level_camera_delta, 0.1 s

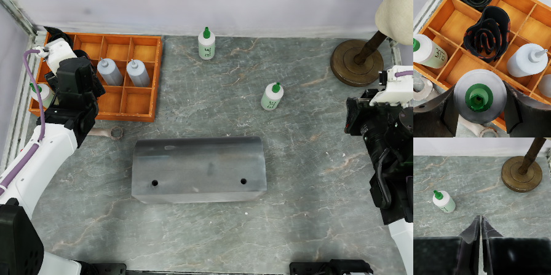R 310 603 265, 1 36 93, 100 -1 0, 0. L -331 729 363, -44 53 72, 86 2 51, 50. Camera 866, 0 96 29, 100 0 0

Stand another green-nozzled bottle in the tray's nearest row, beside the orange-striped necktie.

R500500500 L463478512511487501458
